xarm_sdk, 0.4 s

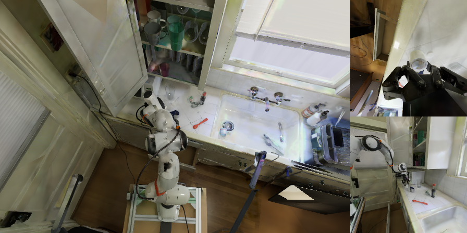R 632 50 78, 3 -28 -96, 99 11 0, 57. Camera -95 -33 1493, 45 -1 -89, 0 -100 1
arm.set_servo_cartesian([631.9, 50.0, 78.0, -179.8, 16.3, 96.2])
arm.set_gripper_position(544)

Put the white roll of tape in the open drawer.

arm.set_servo_cartesian([599.6, 55.9, 92.6, -179.6, 15.4, 98.8])
arm.set_gripper_position(159)
